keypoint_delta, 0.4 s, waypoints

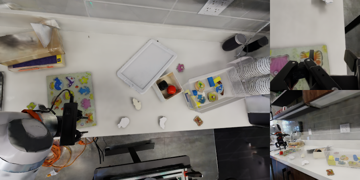R -127 611 -64, 52 85 -6, 5 -10 -99, 57. Camera 700, 16 97 17, 99 -17 0

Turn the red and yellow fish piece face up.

R599566484578415543581429505
